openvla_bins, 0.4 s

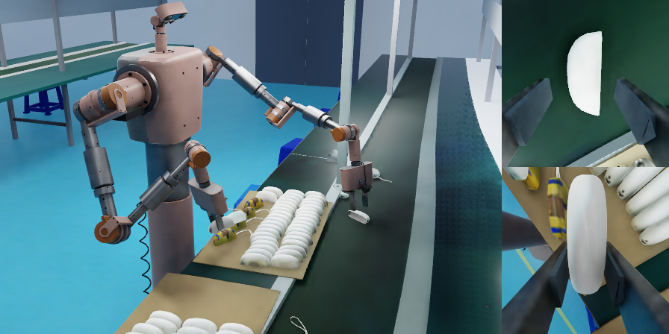R -110 189 1753, 22 84 50, 64 26 -72, 26. L 416 148 2057, 12 98 18, -81 20 -55, 58. Camera 883, 0 -94 -34

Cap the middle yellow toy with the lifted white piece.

130 131 142 128 128 128 0 128 128 128 128 128 128 189
